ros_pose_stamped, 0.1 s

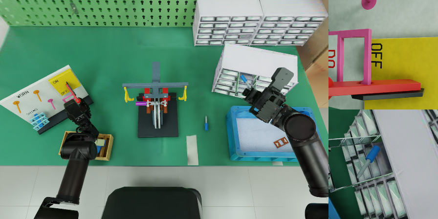R 565 -354 245, 64 -6 -76, -40 -87 -28, 25. L 587 427 87, 76 58 -30, 61 -80 0, 56. Camera 138 -19 990, 43 1 -90, 2 -100 0
right_pose: {position: {x: 0.5648, y: -0.3544, z: 0.2454}, orientation: {x: -0.906, y: 0.246, z: -0.339, w: 0.061}}
right_gripper: {position: 0.0254}
left_pose: {position: {x: 0.5866, y: 0.4274, z: 0.0868}, orientation: {x: -0.764, y: -0.259, z: -0.561, w: 0.187}}
left_gripper: {position: 0.0556}

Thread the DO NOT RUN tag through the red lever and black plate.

right_pose: {position: {x: 0.5649, y: -0.3545, z: 0.2457}, orientation: {x: -0.906, y: 0.246, z: -0.338, w: 0.062}}
right_gripper: {position: 0.0260}
left_pose: {position: {x: 0.5907, y: 0.4206, z: 0.0869}, orientation: {x: -0.763, y: -0.258, z: -0.562, w: 0.188}}
left_gripper: {position: 0.0150}
